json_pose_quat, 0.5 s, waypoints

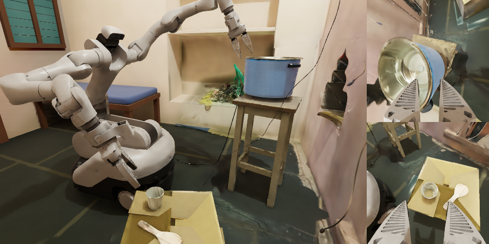R 408 -460 459, 38 29 -88, 60 -80 0, 104. L 721 282 882, 46 1 -89, -89 -2 -46, 58. Camera 790 -981 899, -32 88 -34, 94 34 0
{"right": {"position": [0.408, -0.460, 0.459], "rotation": [0.078, -0.920, -0.307, -0.230], "gripper": 0.104}, "left": {"position": [0.721, 0.282, 0.882], "rotation": [0.170, -0.697, 0.677, -0.164], "gripper": 0.058}}

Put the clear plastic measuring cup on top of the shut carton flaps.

{"right": {"gripper": 0.106}, "left": {"position": [0.654, 0.292, 0.955], "rotation": [0.209, -0.686, 0.667, -0.200], "gripper": 0.060}}
